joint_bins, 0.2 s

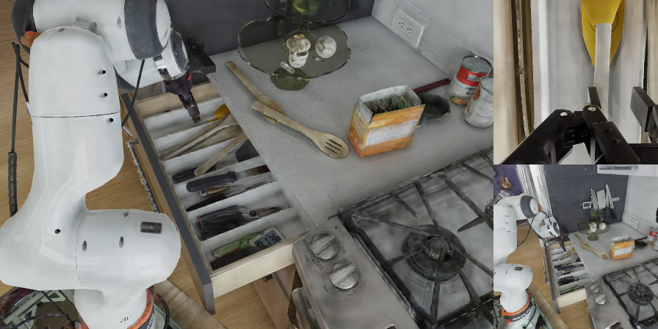R joints 43 35 -6 -108 -19 144 -104, 534 358 -93, 18 -17 -97, -41 -91 8, 32. Camera -99 -367 762, 51 42 -75, 65 -76 1

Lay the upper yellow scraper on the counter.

128 130 128 129 128 130 129 92
